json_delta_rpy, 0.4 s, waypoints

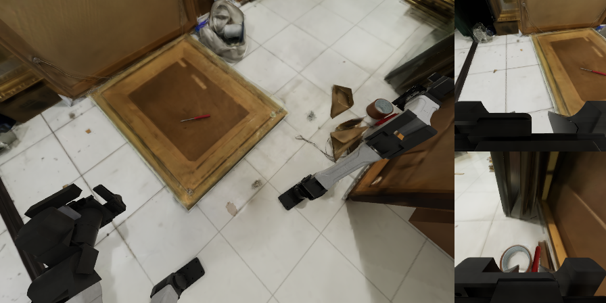R 52 -931 117, 9 -81 -58, -99 -10 0, 43. L 334 315 236, 75 1 -66, 1 -100 -1, 74. Camera 120 14 780, 28 -19 -94, -55 -84 1

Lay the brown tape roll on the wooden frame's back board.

{"right": {"position": {"x": -7.9, "y": -1.1, "z": -22.0}, "rotation": {"roll": 2.9, "pitch": 0.4, "yaw": -2.0}, "grip": 0.60}, "left": {"position": {"x": 0.0, "y": 0.0, "z": -0.1}}}
